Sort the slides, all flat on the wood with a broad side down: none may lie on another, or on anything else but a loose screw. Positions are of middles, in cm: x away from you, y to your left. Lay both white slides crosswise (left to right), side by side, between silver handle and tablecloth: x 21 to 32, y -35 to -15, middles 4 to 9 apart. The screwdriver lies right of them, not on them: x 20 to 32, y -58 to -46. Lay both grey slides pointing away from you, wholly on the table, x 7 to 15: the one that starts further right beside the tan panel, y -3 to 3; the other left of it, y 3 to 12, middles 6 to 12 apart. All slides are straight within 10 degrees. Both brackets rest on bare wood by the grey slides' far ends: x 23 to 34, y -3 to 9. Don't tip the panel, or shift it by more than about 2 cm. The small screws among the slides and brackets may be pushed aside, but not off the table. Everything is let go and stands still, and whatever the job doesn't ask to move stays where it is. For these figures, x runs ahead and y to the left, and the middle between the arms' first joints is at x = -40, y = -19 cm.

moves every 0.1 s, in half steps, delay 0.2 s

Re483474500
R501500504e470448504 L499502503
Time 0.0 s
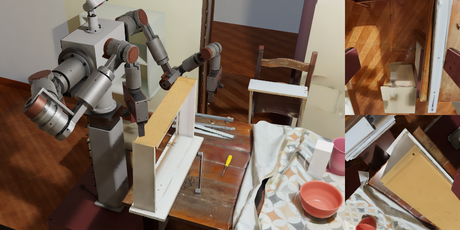C535 R468721549502600502462499592084e414678495 L558803736500600500466501406084e503780763

R501498504e467440508 L499502503
Re468440511
Re469440513
Re470440517
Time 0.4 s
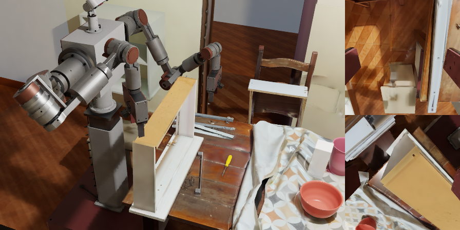C535 R467721549502600502462499592084e409669495 L558803736500600500466501406084e503780763

R506494506e466432523
R508490504e461424527
R506492500e456418533
R503494497e456416537
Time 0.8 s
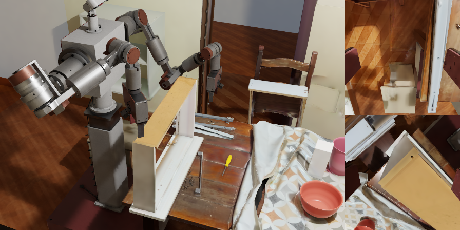C535 R467722549501600502461499592084e404659498 L558803736500600500466501406084e503780763

R502496493e457418541
R504498492e459416546
R504496492e461416552
R501496491e463418556
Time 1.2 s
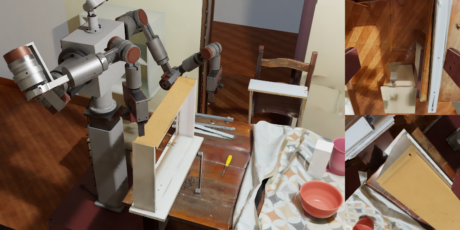C535 R467722550501600502460499592084e399647504 L558803736500600500466501406084e503780763

R501496491e465420562
R503496490e469422566
R503496490e472424570
R503496490e475428573
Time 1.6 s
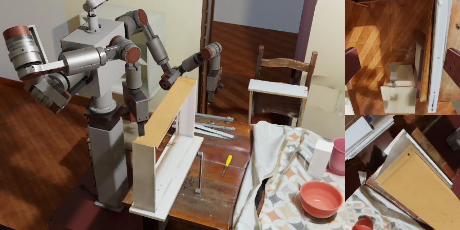C535 R467722551501600502460498592084e395636512 L558803736500600500466501406084e503780763

R503496490e478430576
R503494490e482434581
R503494490e485436584
R504494492e491440586
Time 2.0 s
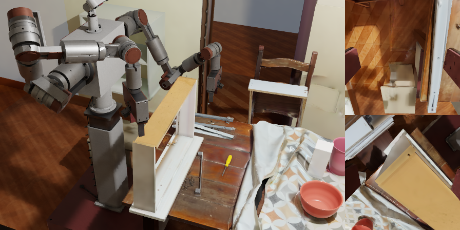C535 R467722550501600503460498592084e392625522 L558803736500600500466501406084e503780763

R504494492e494444589
R504494494e496448591
R504496494e501452593
R504496494e505456596
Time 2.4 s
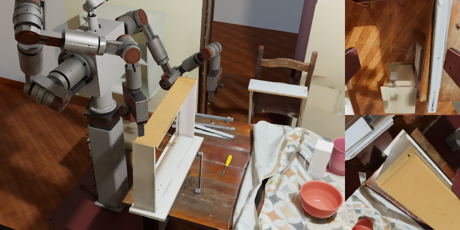C535 R467722550501600503460498592084e391617534 L558803736500600500466501406084e503780763

R504494494e507460597
R504494494e512466598
R504496494e514470599
R507496495e519474600
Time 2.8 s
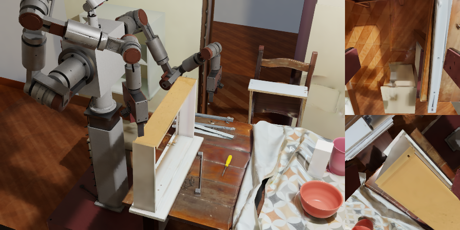C535 R467722550500600503460497592084e393610547 L558803736500600500466501406084e503780763

R507494495e521478601
R505494496
R506496498
R506496498
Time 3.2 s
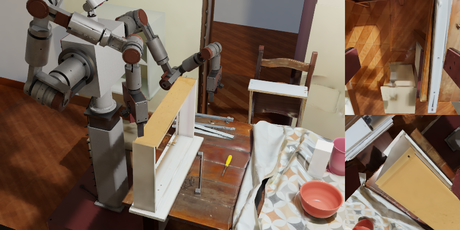C535 R467722550500600503461498592084e395607560 L558803736500600500466501406084e503780763

R504496499
hold
hold
hold
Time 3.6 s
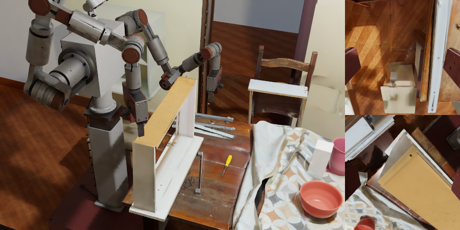C535 R467722550501600502461498592084e396606564 L558803736500600500466501406084e503780763

hold
hold
hold
hold
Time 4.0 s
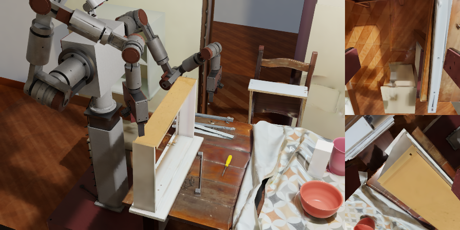C535 R467721550502600502461498592084e396606565 L558803736500600500466501406084e503780763

R515500501500506500464
R530500502503514501464
R560502506506528504483
R586502508506538506495
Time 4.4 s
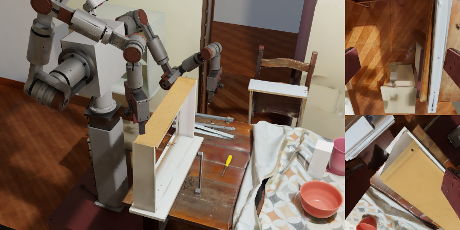C535 R470721550502600503464498593059e399607566 L558803736500600500466501406084e503780763

R607504508506544506500
R619504511507552508500
R622508514509554507500
R622510514509552507500e607568483
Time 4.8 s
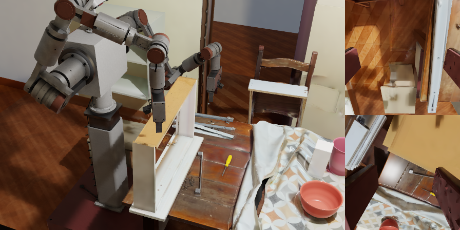C535 R490720551500600507496493600049e418613566 L558803736500600500466501406084e503780763

R617520518510554509500e603576480
R612530522510556509500
R601546528509554507500
R592560533509554507500
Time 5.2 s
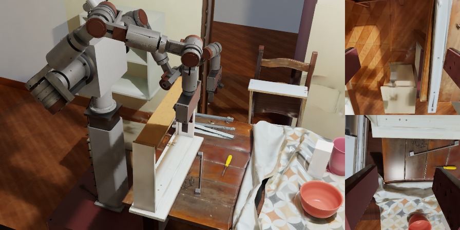C535 R517723554499599515539487591049e441628564 L558803736500600500466501406084e503780763

R580576539509556507500
R569592543509556507500
R554602549509550507500
R538610552507546508500e535560502
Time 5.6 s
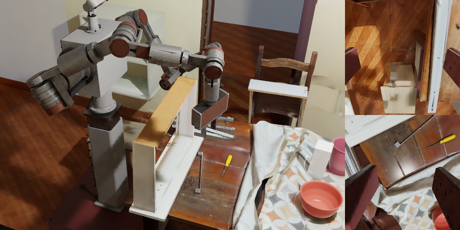C535 R537736562502598521575485564049e457645565 L558803736500600500466501406084e503780763

R526614550506546506500e526550501
R518616551508542506500
R516614552506540506500
R516616552506540506500
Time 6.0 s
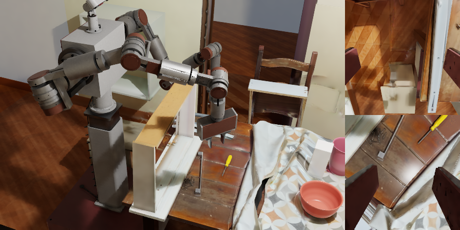C535 R545759572506597525594486531049e465658566 L558803736500600500466501406084e503780763

R516616552506542506500
R514616552506542506500
R513606548506536504500e520566508
R511594543506532504500e516564503
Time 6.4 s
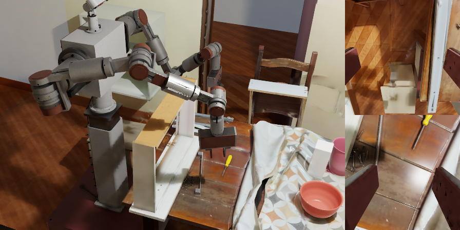C535 R549784583510596528599490497049e470670571 L558803736500600500466501406084e503780763

R508564529503522503500
R505540515501512502500
R503518508
R499506503
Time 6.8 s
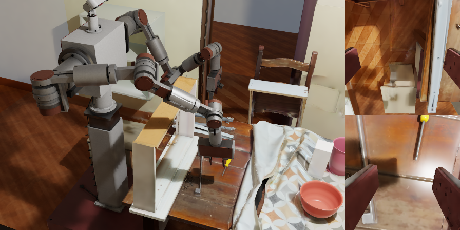C535 R551801591513595528597493476049e474682573 L558803736500600500466501406084e503780763

hold
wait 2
R509510507501504497500
R519518517504506492500
R532534531504510488500
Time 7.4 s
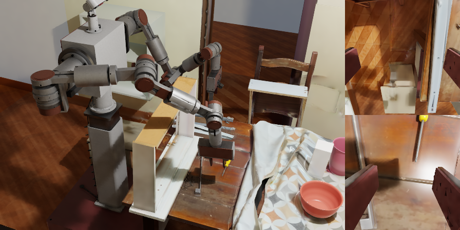C535 R552803592514595528596493474049e474684574 L558803736500600500466501406084e503780763

R546546541505516483500
R534540535504512488500
R521526524504508492500e501528497
R510514511e501516491
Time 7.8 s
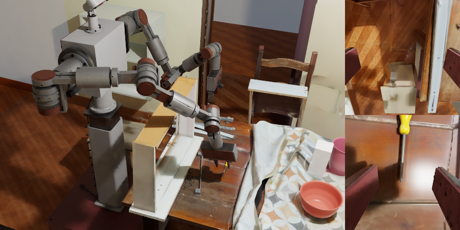C535 R559811598526592529593485466049e475689576 L558803736500600500466501406084e503780763

R501504504
R500500500
hold
R496510495500500500473
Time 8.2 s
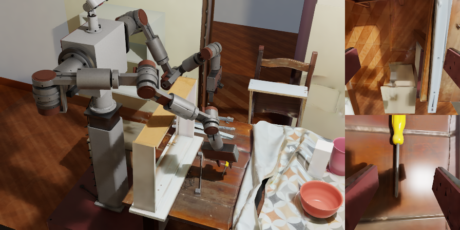C535 R562813601529591530591483463049e475692576 L558803736500600500466501406084e503780763

R492520490498502501473
R490536489498502501491
R490550489
R492542494
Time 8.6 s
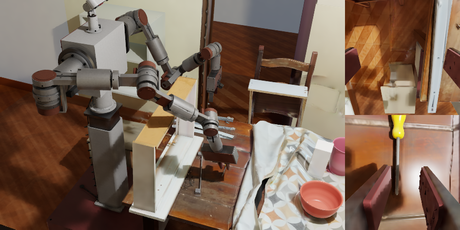C535 R561816600529591529591483462025e475694576 L558803736500600500466501406084e503780763

R497530499
R500516500500500500476e498518488
R498504501500500500477e498506488
R500500500500500500495
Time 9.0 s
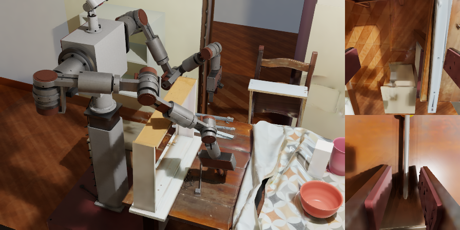C535 R559823599529592528591483462014e476700575 L558803736500600500466501406084e503780763

R500500500
R504502501
hold
hold
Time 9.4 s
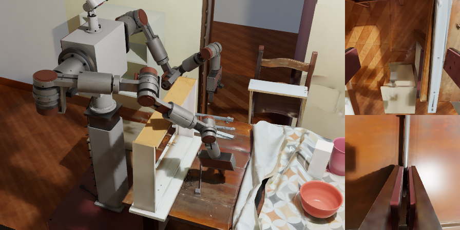C535 R559823598528592528591483462004e475700573 L558803736500600500466501406084e503780763

hold
R500482500
R500464500
R502458499
R500458500
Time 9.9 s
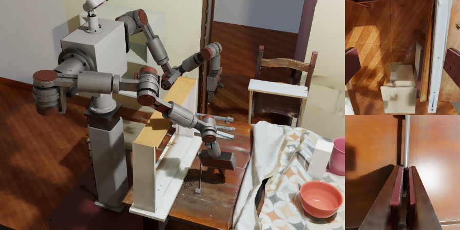C535 R559821598528592528591483463003e475698573 L558803736500600500466501406084e503780763

R502476499
R502494499e499494490
Re499498490
hold
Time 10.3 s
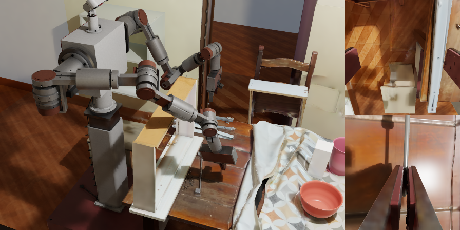C535 R560814599529592528591483463003e475692573 L558803736500600500466501406084e503780763

hold
hold
R495500487
R491498474
R480498445
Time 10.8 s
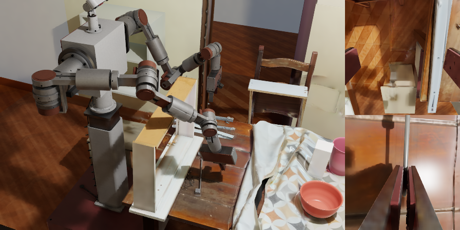C535 R559815598528592528591483462003e475692571 L558803736500600500466501406084e503780763

R472500423501500502498
R465498402503500503498
R461498391503500503498
R459498385501502504498
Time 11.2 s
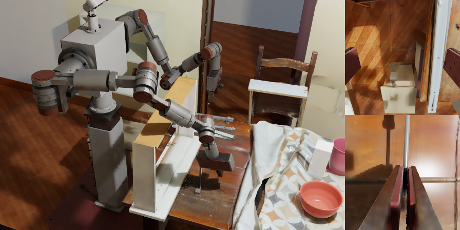C535 R554815585527592529592484463003e473689562 L558803736500600500466501406084e503780763

R457498386501502504498
R458498388501502504498e465502415
R457500386501500504498
R461500391503500503498
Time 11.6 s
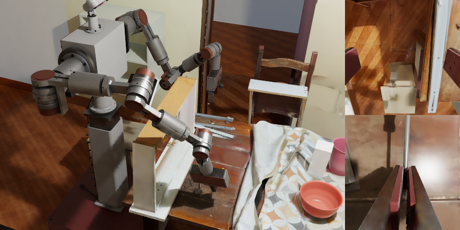C535 R545815561525592530592487463003e467688544 L558803736500600500466501406084e503780763

R463500396
R470520423501500504498
R480538450
R488540479
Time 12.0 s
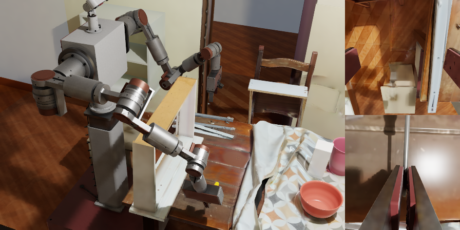C535 R537815539523592532592490463003e460690530 L558803736500600500466501406084e503780763

R494534496
R499518498500500500521
R498506501500500500521
R500500500500500500508
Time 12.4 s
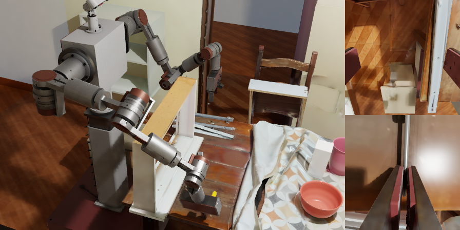C535 R534822534522592532592491463009e459697528 L558803736500600500466501406084e503780763

hold
hold
hold
hold
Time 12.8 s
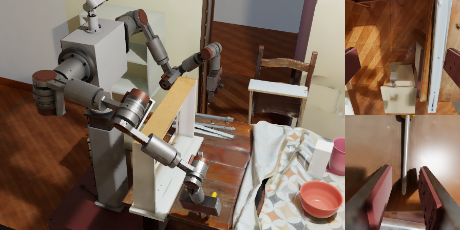C535 R534823534522592532592491463023e459698528 L558803736500600500466501406084e503780763

hold
hold
hold
R500486500 L498500488499502496460
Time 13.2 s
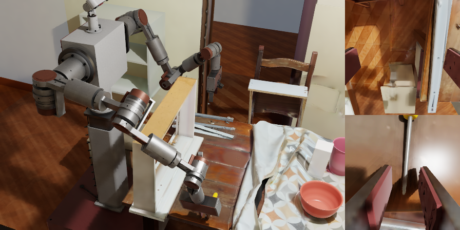C535 R534823534522592532592491463023e459697528 L558803736500600500466501406084e503780763

R500470500 L495500474495502493460
R503438508500500500537 L491502446491504486477
R505414515501500502537 L489504421488508479492
R511406519500500500517 L483504400484510474500
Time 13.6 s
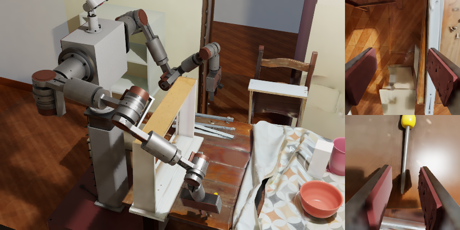C535 R535818535522592532593491463033e459693528 L557802731505600498465500406047e501781762

R511408524 L481504388483510470500
R509432520 L480506384481510471500
R506456511 L479506382481510471500
R501480504 L481506399484510474500
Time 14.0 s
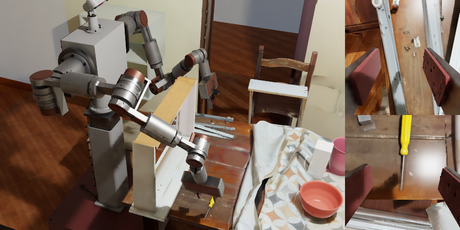C535 R537799539522592532592491463060e457679529 L555803709525596485458497409042e491787757

R503496501 L482504413487510477500
L479518446494506483500
L474532475500502489500
L476532494504500494500
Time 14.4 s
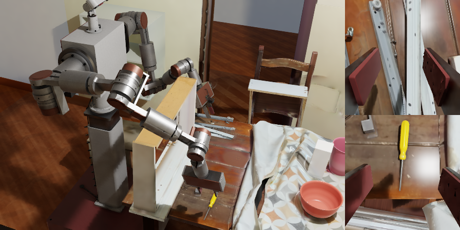C535 R537795540522592532593491463060e457675530 L551804688541587472451496413042e479793754

L480528503505500496500
L491516503e496504518
L499504503e508498510
hold
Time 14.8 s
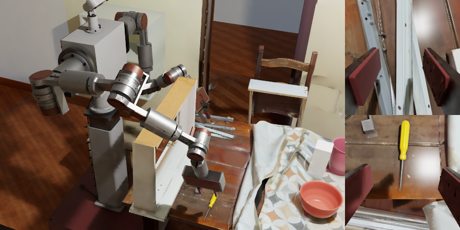C535 R537795540522592532593491463060e457675530 L546810687545585474451499413042e473795757

hold
hold
L497512497
L495524493
L495536493
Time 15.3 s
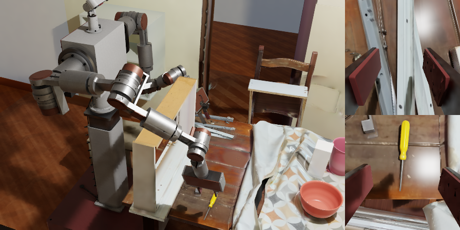C535 R537795540522592532593491463060e457675530 L546810687545585474451500413042e472795758

L496544495
L497538499
L498530501
L501514502500500500460
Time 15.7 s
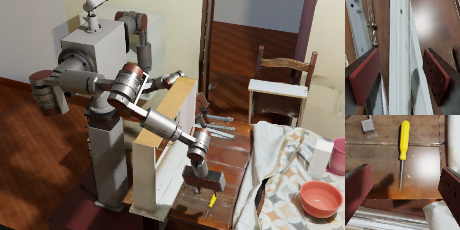C535 R537795540522592532593491463060e457675530 L545818685545585474450500413042e470796760

L501502502500502500460
L500500500500502500475
L500500500500500500475
L500500500500500500475
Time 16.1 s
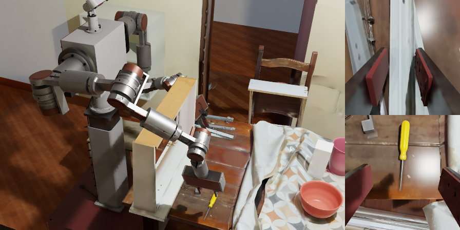C535 R537795540522592532593491463060e457675530 L545821685545585474450500413026e469797762

L500484500499500503490
L500468500497500503490
L501462497494500502490
L499464498492500503490
L500480500
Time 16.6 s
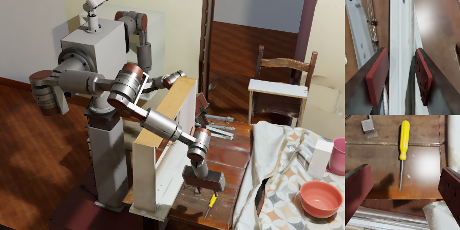C535 R537795540522592532593491463060e457675530 L545817686544586473450498413026e470796761

L500496500
hold
hold
L510498499502506499490
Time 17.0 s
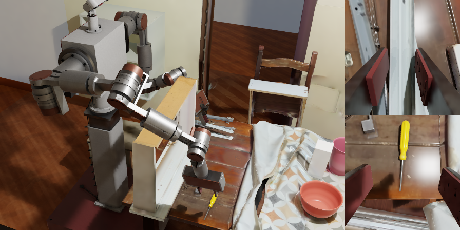C535 R537795540522592532593491463060e457675530 L545813686543585470450495413026e472796761

L518496498502514499490
L537490497503526497490
L554488498504538494490
L568484493504548492490
L575482490506554492490
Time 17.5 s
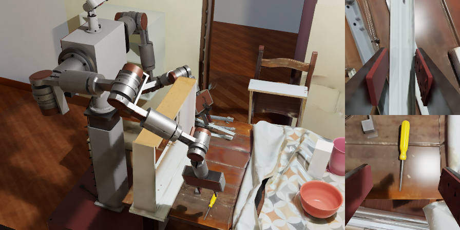C535 R537795540522592532593491463060e457675530 L550812685539585465437498423026e480793764

L572484474506554492490
L565486457504552492490
L555488429503552490490
L547490407502554489490
